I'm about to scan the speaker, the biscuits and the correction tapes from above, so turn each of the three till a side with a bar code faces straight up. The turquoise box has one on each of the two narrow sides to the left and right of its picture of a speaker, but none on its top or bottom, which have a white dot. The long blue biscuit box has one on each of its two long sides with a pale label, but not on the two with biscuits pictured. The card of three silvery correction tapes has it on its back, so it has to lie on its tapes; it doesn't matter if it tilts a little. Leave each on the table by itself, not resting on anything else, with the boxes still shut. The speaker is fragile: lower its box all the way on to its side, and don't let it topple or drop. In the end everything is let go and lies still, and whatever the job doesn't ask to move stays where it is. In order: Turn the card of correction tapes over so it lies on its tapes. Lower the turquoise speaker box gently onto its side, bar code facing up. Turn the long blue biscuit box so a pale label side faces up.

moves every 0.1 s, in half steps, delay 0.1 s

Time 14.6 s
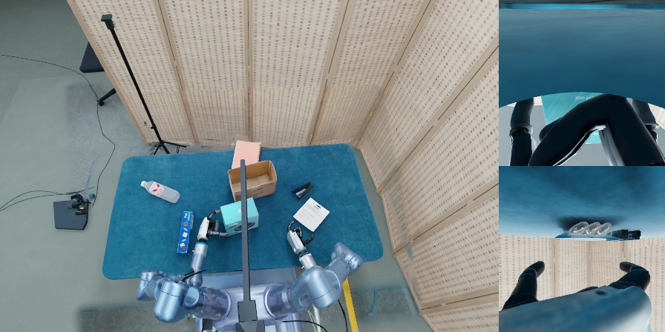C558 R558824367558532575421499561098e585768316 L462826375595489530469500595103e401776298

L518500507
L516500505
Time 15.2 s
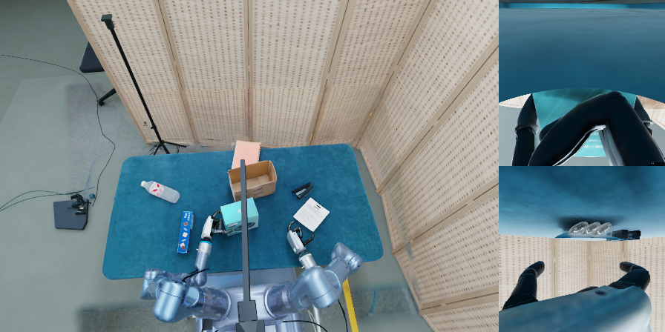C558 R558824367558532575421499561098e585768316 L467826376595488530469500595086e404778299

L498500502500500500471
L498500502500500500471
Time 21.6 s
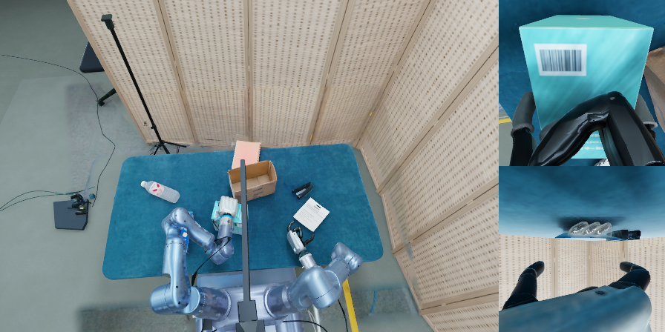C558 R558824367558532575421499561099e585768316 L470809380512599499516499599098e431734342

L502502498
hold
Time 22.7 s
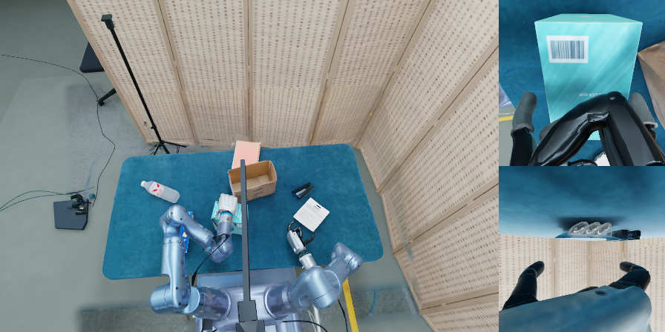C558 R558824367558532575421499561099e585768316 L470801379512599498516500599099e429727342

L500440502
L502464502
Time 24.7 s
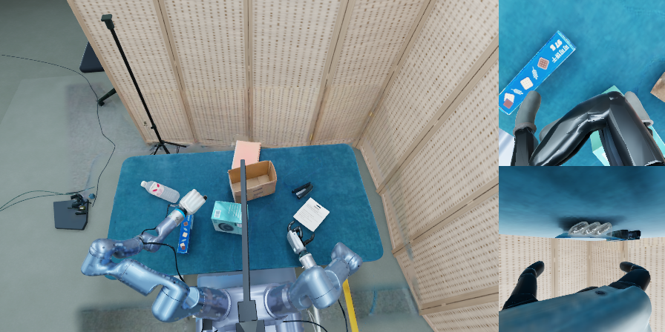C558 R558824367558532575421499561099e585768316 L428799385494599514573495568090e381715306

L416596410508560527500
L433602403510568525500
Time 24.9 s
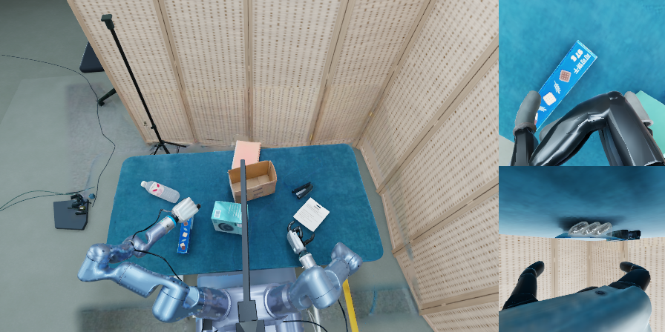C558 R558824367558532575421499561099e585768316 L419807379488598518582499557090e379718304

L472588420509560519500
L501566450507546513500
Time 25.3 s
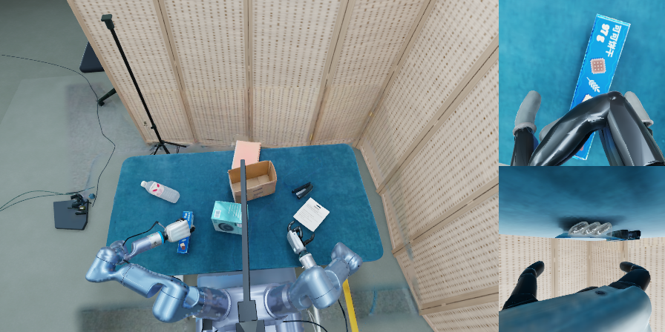C558 R558824367558532575421499561099e585768316 L413822366484594529597509523090e379731305

L510516495502512502500
L504508494
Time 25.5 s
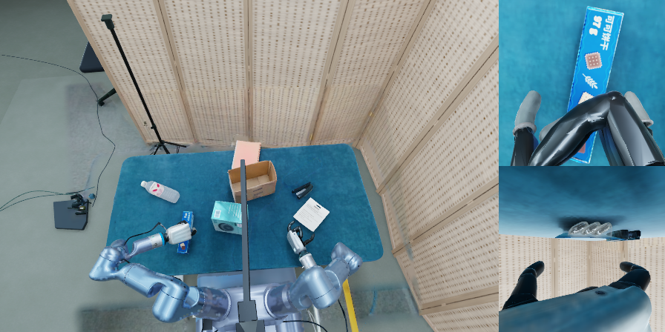C558 R558824367558532575421499561099e585768316 L414824365485594532598510517090e380733307

hold
hold
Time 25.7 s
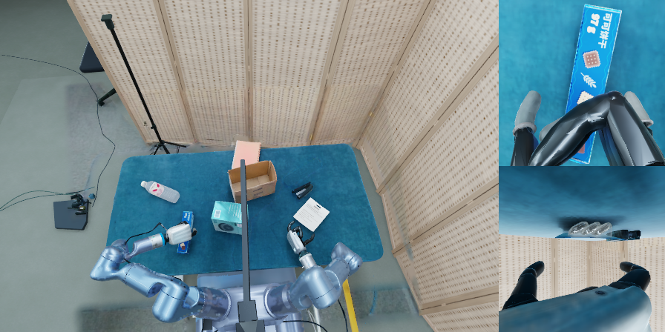C558 R558824367558532575421499561099e585768316 L414825365485594532598510516090e380734307

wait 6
L500514500500502500494
L500526500500502500494
L500538498498500500491
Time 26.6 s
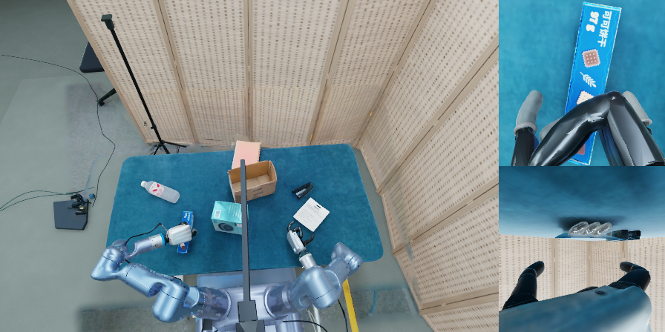C558 R558824367558532575421499561099e585768316 L414827365485594532598511515083e381737307

L502544498498500500494
L500540496500500500494
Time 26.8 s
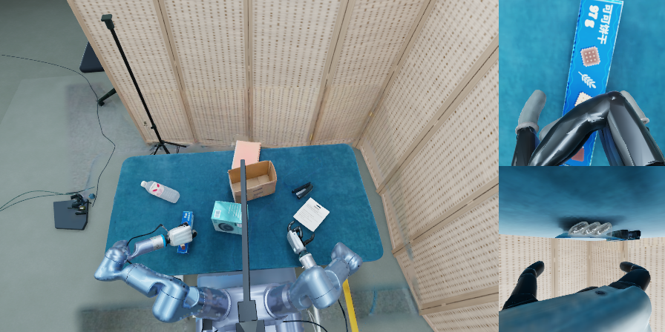C558 R558824367558532575421499561099e585768316 L414832365485594532598511515077e382741307

L500532496
L500520498
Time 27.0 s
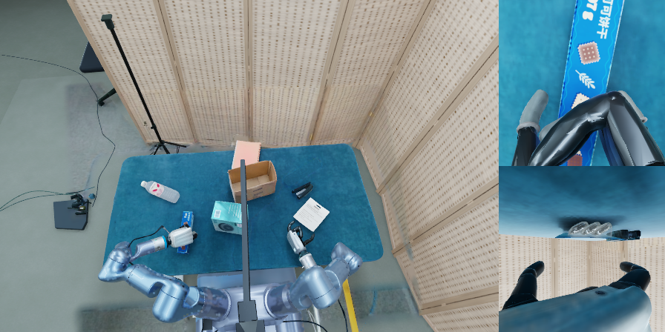C558 R558824367558532575421499561099e585768316 L414834364485594532598511515074e383744307

L500514500
L498506500498500500460
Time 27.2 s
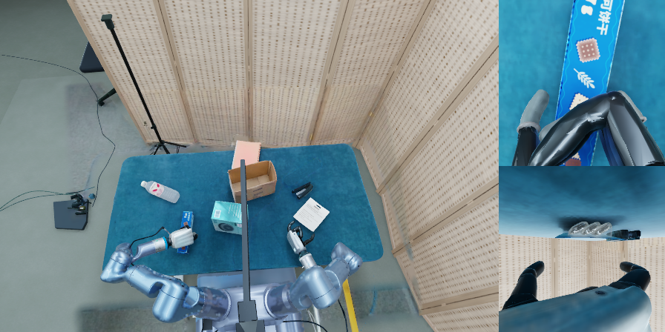C558 R558824367558532575421499561099e585768316 L415836364485594532598510515073e383746307

L498504500498500500460
L498500502500500500476
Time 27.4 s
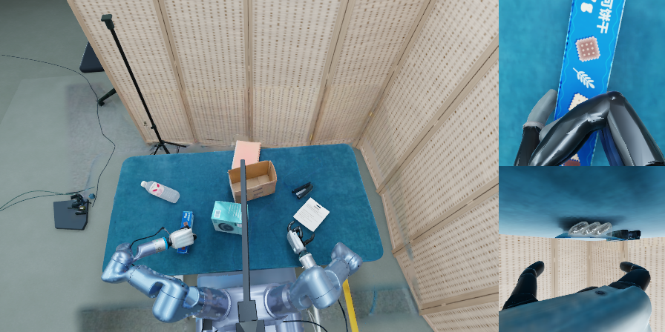C558 R558824367558532575421499561099e585768316 L414837364485594531598510515045e383747307

L500500502500498500485
L500498502500498500485
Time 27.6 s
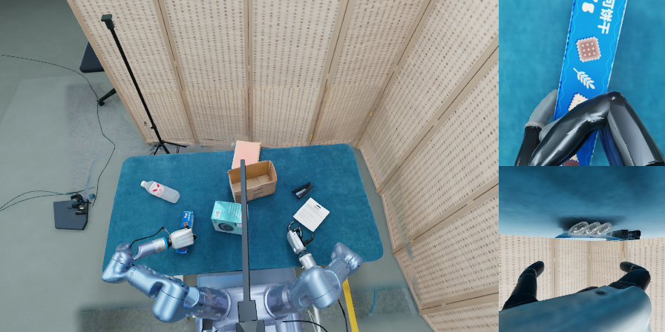C558 R558824367558532575421499561099e585768316 L414837364485594531598510515041e384747307

L498498502500500500485
hold
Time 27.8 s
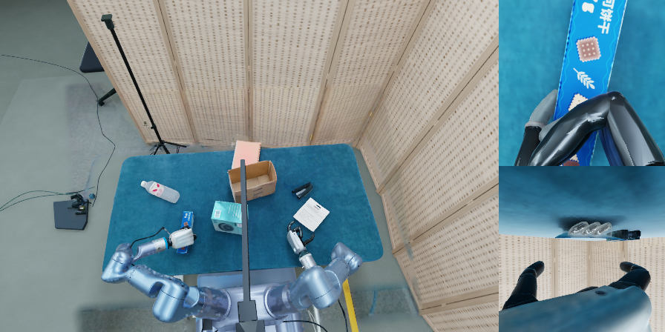C558 R558824367558532575421499561099e585768316 L414837364485594531598511515041e383747307

hold
hold
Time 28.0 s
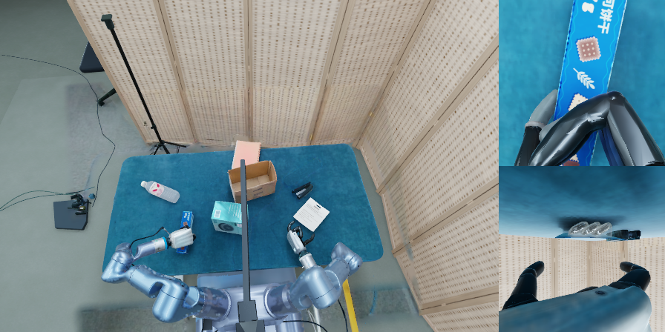C558 R558824367558532575421499561099e585768316 L414837364485594531598511515041e383747307

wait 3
L498480498500494500490
L497462492500488500490
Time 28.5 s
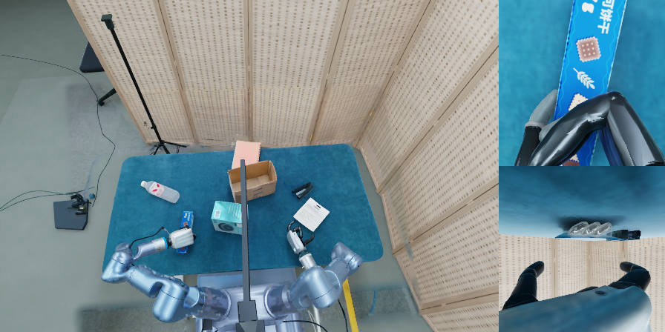C558 R558824367558532575421499561099e585768316 L415836364485594531598510515041e383745307

L486456477502464500490
L477462462500444502490
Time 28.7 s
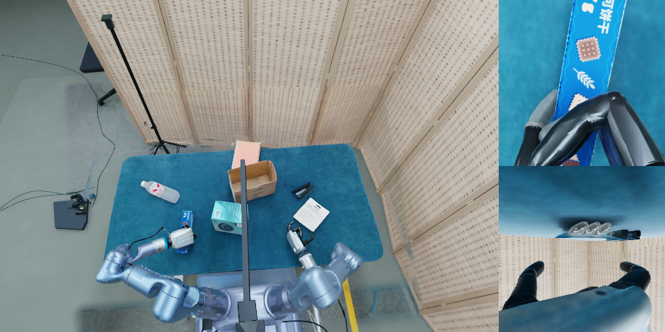C558 R558824367558532575421499561099e585768316 L415832363484594531597510522041e380740304

L474478448496436500490
L471486452496436500490
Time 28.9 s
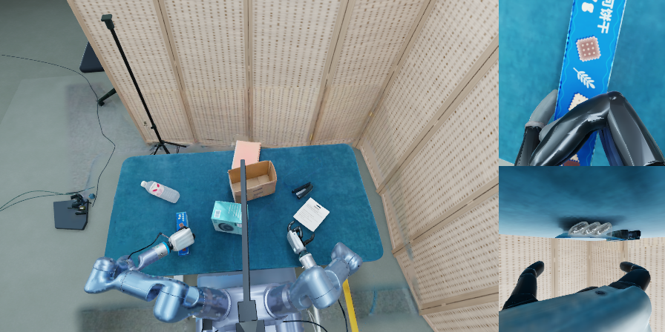C558 R558824367558532575421499561099e585768316 L413828359477593528591510540041e376734295

L476500448496434498490
L478506448496434496490
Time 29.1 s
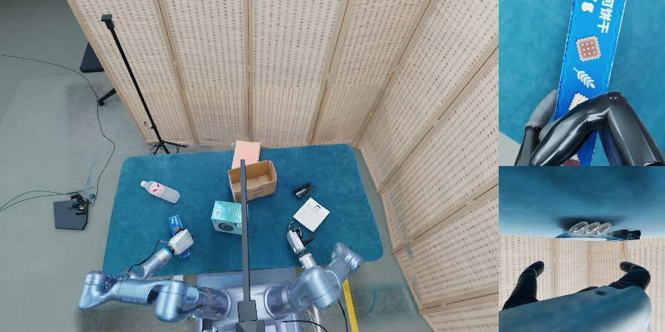C558 R558824367558532575421499561099e585768316 L411827354471593523580511559041e374734284

L480520444496434494490
L480526448496434494490
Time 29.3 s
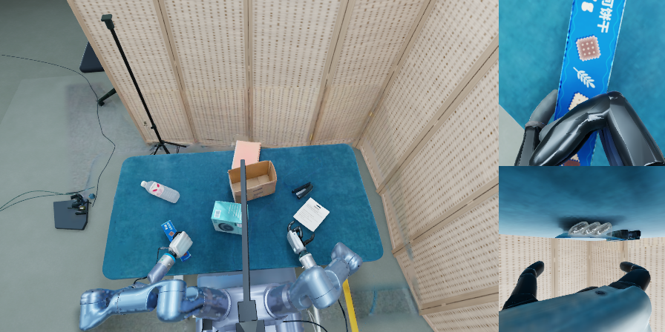C558 R558824367558532575421499561099e585768316 L409827350466593516565511575041e375740272

L483532453497440492490
L485530461499448492490
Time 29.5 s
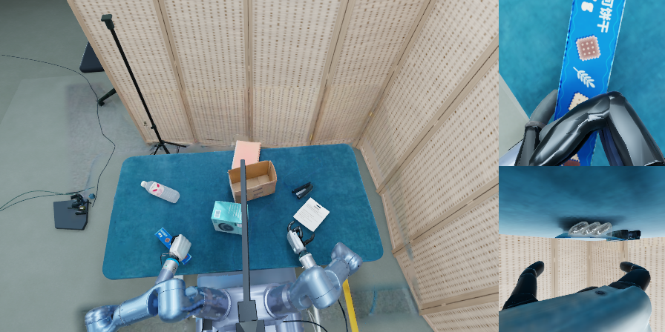C558 R558824367558532575421499561099e585768316 L406830345464593508548511587041e379748261

L488530475500468496490
L495532488500484498490
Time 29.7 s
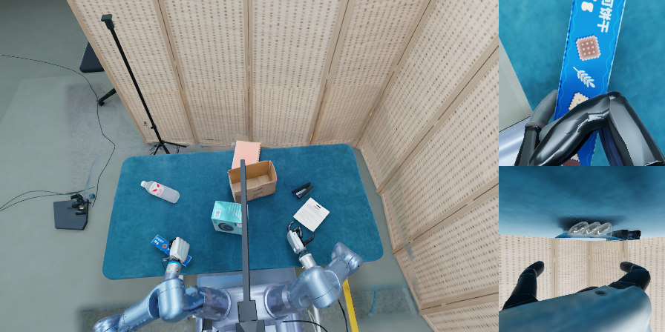C558 R558824367558532575421499561099e585768316 L405834341466594502532510594041e385756256

L498522494500494500526
L502508498500498500526
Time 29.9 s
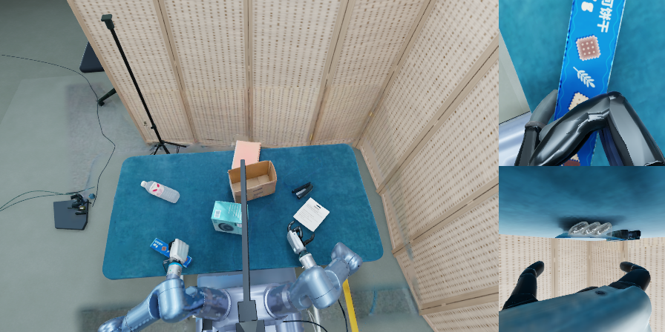C558 R558824367558532575421499561099e585768316 L404836340465594501529510595042e386758255

L500502500506510476516
L498502498509520459505
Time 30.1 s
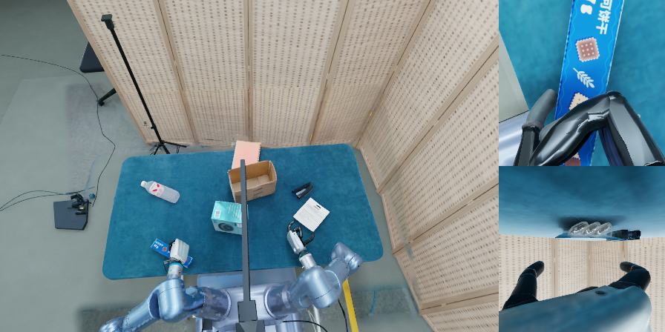C558 R558824367558532575421499561099e585768316 L405836341470596502529507595055e385757256

L490498495506522476500
L496498498508524472500
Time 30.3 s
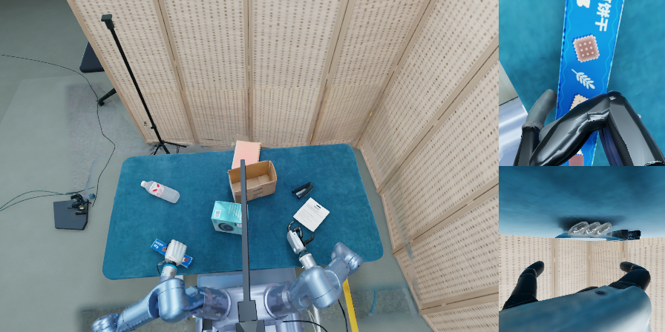C558 R558824367558532575421499561099e585768316 L404837340485599506535500594056e382752259

L502500498511526455500
L494498500513532455500
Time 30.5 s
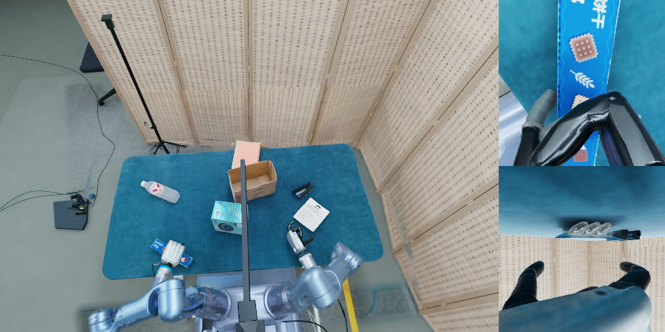C558 R558824367558532575421499561099e585768316 L404837340506599510541488590056e379749265

L502496500515532451500
L504498500512524465500
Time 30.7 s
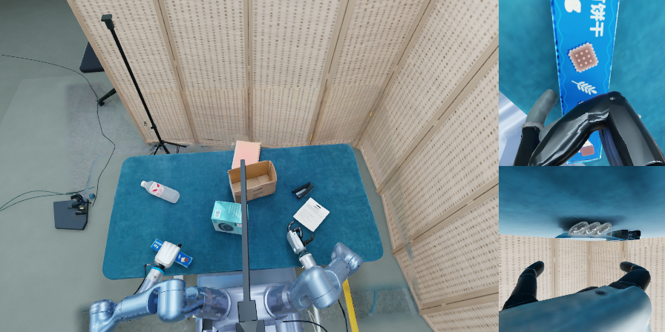C558 R558824367558532575421499561099e585768316 L403837340521597513546479586056e378750270

L508500499507516480500
L508500499503508490462
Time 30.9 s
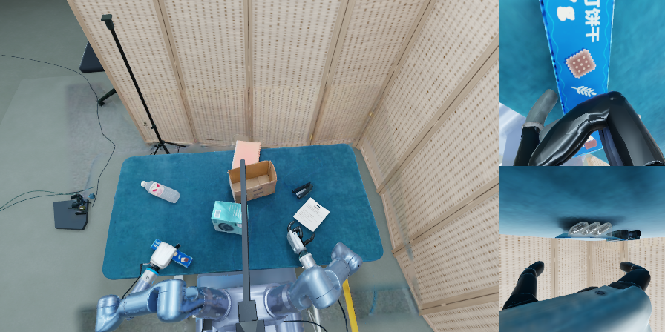C558 R558824367558532575421499561099e585768316 L404836340532594515549470582056e380755273

L504502498500504498462
L504502496500502500483
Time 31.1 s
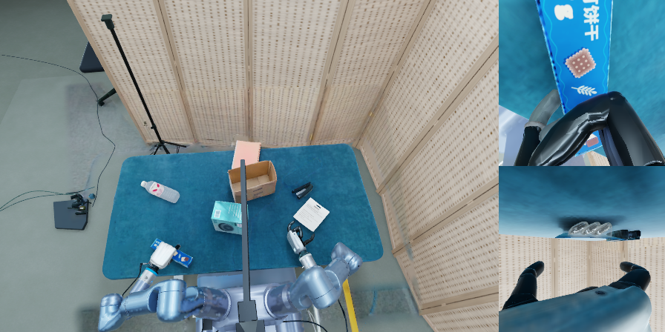C558 R558824367558532575421499561099e585768316 L404836341535593515550468581043e381757274

L502502496500500500483
L500502496500500500483
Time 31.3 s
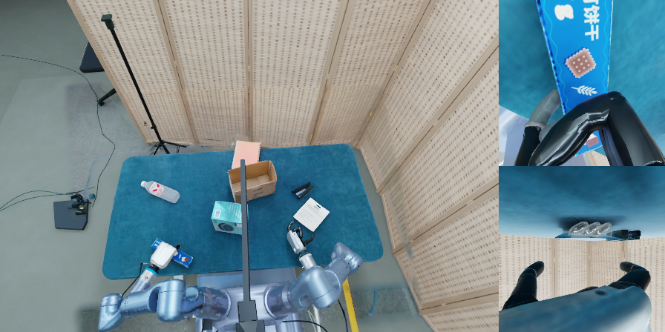C558 R558824367558532575421499561099e585768316 L404836341535593515550468581043e381757274

hold
hold
hold
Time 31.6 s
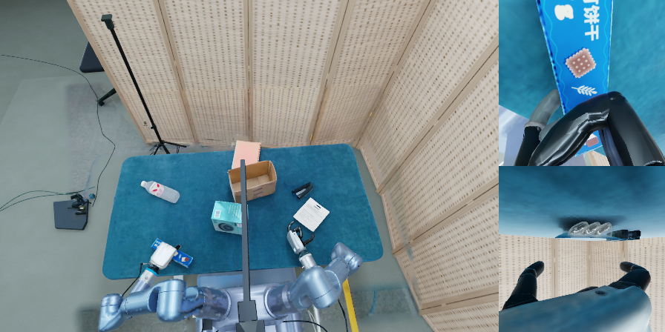C558 R558824367558532575421499561099e585768316 L404836340535593515550468581043e380756274

hold
L502498502486500505490
L502494504473502512490
L499492510463502519490
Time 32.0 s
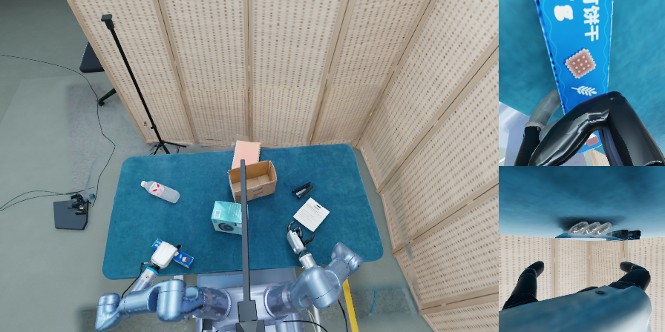C558 R558824367558532575421499561099e585768316 L405836340533594509551474582043e378752275

L499492512458500523490
L501492516452500525490
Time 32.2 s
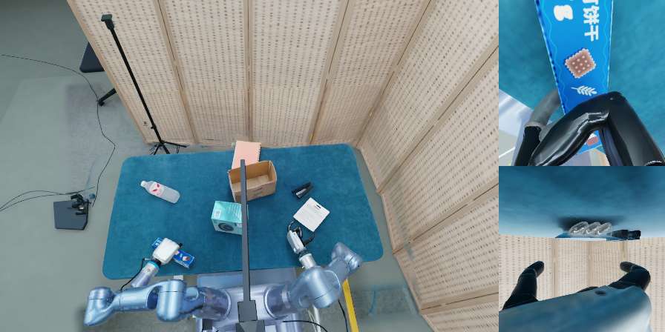C558 R558824367558532575421499561099e585768316 L406835341527596496553489584043e375741279

L501492518450500525490
L501494518448500526490
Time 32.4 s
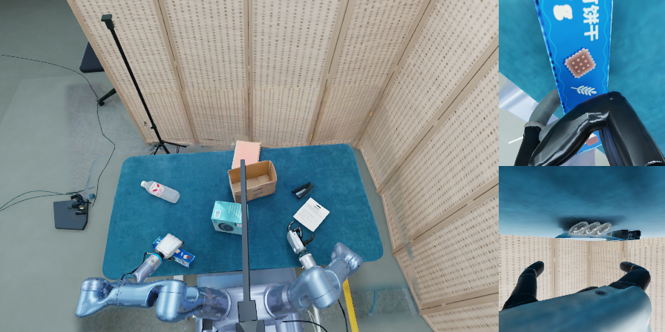C558 R558824367558532575421499561099e585768316 L406835343518596479553508584043e374731284

L505496518448500526490
L507498517452500525490
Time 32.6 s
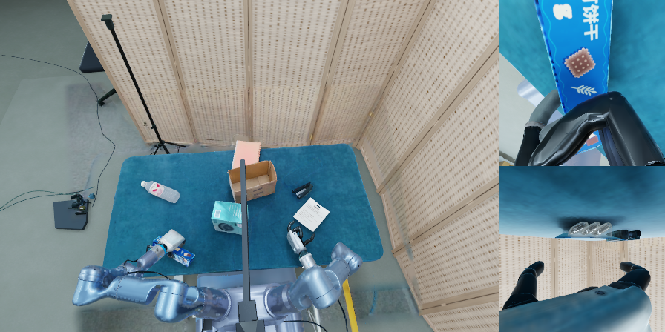C558 R558824367558532575421499561099e585768316 L406835345509592462551528581043e375724291

L511498513452498521490
L513500511453496519490
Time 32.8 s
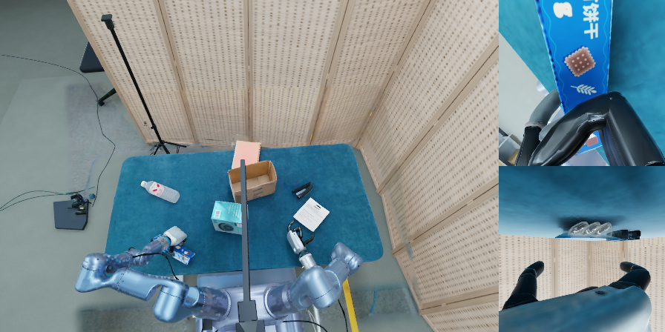C558 R558824367558532575421499561099e585768316 L406835346501586449549544575043e378719301

L511502511454498521490
L509502511465500518490
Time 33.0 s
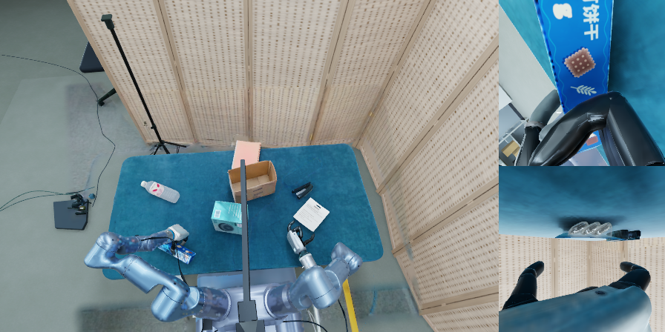C558 R558824367558532575421499561099e585768316 L407835347496576436544559568042e386714315

L507502509471502514490
L506500504477500510490
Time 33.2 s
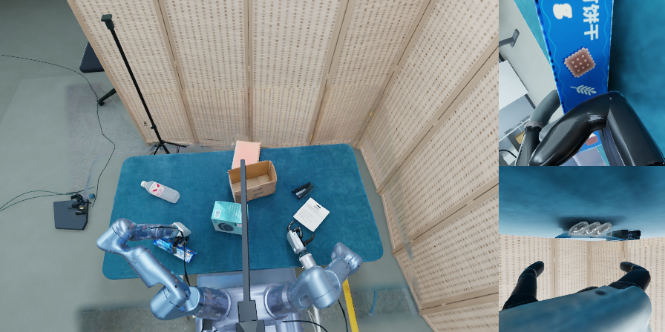C558 R558824367558532575421499561099e585768316 L408836349492568427540569560042e394712323

L506498502483500507490
L502498500492502503490
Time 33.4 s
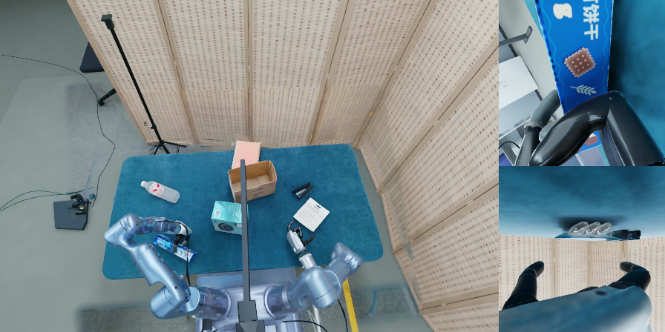C558 R558824367558532575421499561099e585768316 L408836349490562422538574555042e398713327

hold
hold
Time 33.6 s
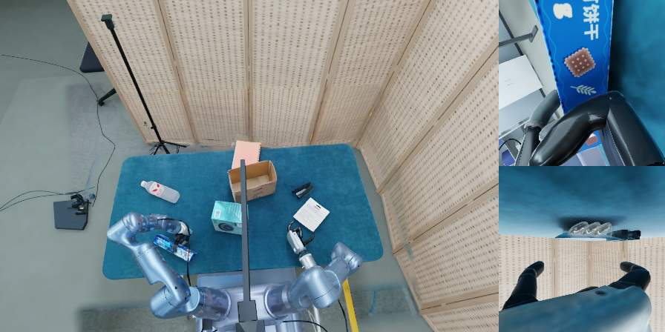C558 R558824367558532575421499561099e585768316 L408836349489560421537576553042e399713328

L504498502
L504498502
hold
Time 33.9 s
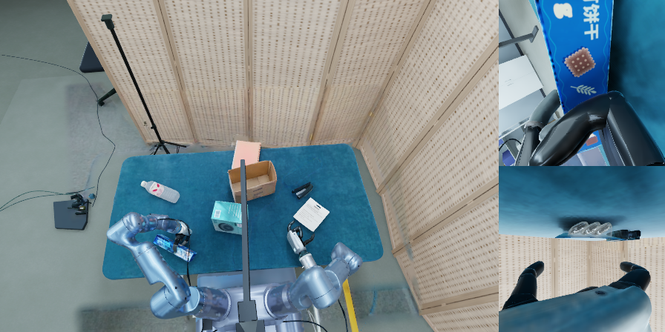C558 R558824367558532575421499561099e585768316 L408835349489560421537576553042e399713328

hold
hold
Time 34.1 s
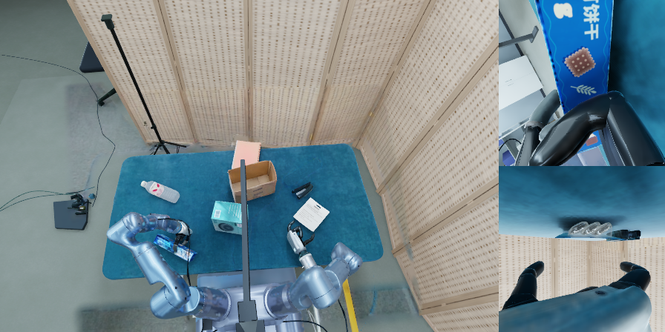C558 R558824367558532575421499561099e585768316 L409835349489560421537576553042e399713328

hold
L500496500500500500520
L500494500500500500520
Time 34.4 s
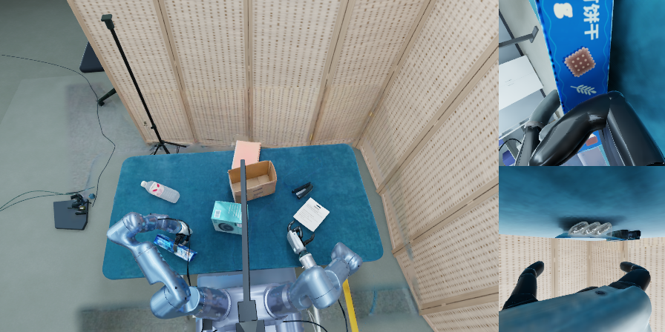C558 R558824367558532575421499561099e585768316 L409835349489560421537576553042e399713328

L502494504500500500514
L504496506
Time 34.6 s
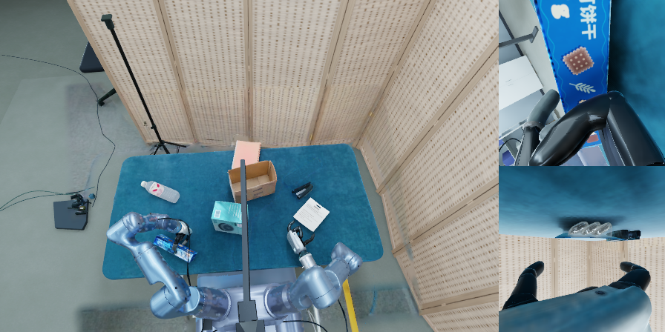C558 R558824367558532575421499561099e585768316 L409835349489560421537576553051e399712328

L509496517
L512498525
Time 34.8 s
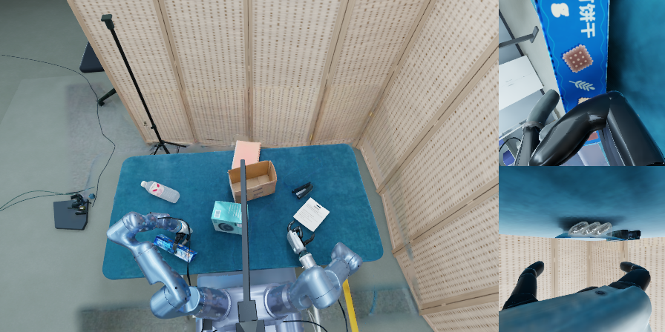C558 R558824367558532575421499561099e585768316 L409834350489560421537576553051e400712328

L518498531
L520496533
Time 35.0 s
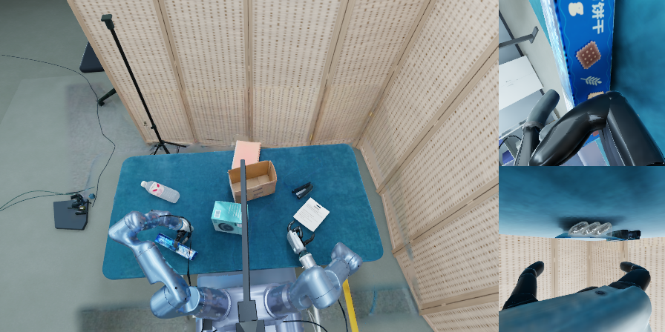C558 R558824367558532575421499561099e585768316 L411834354489561421537576553051e401713330

L521480538500498500508
L521466538500498500508
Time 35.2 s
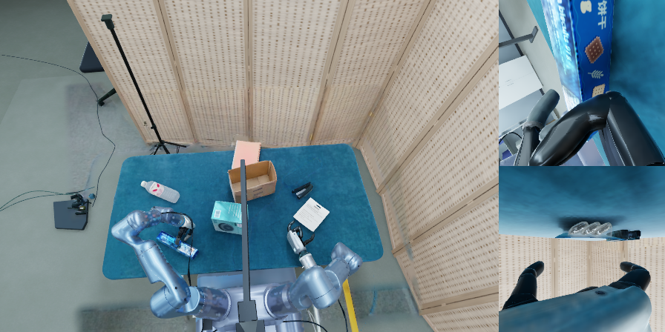C558 R558824367558532575421499561099e585768316 L412833357489560421537576553052e402713330

L514440525500500500506
L505420510
